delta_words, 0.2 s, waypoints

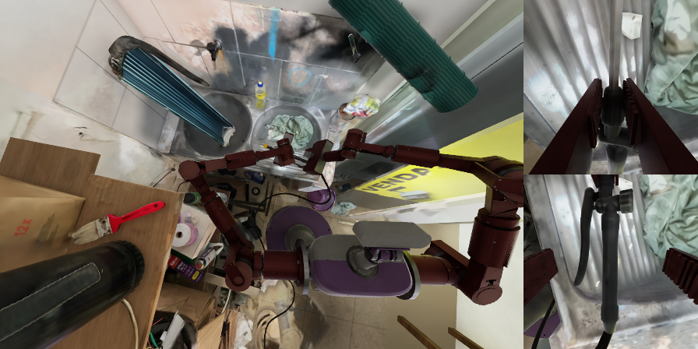R 217 892 221, -33 93 18, 41 -3 91, 92. L 112 941 264, 12 99 12, 38 -16 91, 16. Camera 981, -1 99 15, 100 1 0

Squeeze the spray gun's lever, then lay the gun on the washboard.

R left 2 down 2 away 1 tipaway 0 L left 1 down 2 close 16
